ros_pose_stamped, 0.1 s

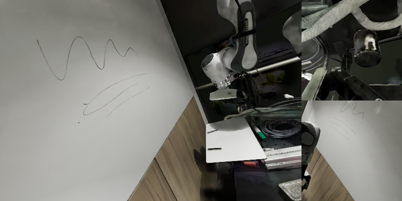R 273 -224 96, -16 -40 -90, 94 -35 -1, 78. Camera 225 594 462, 60 -78 -18, -76 -49 -43
pose: {position: {x: 0.2726, y: -0.2243, z: 0.0963}, orientation: {x: 0.800, y: 0.558, z: -0.183, w: 0.123}}
gripper: {position: 0.0781}

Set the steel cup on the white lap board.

pose: {position: {x: 0.2754, y: -0.2286, z: 0.0979}, orientation: {x: 0.799, y: 0.558, z: -0.187, w: 0.127}}
gripper: {position: 0.0776}
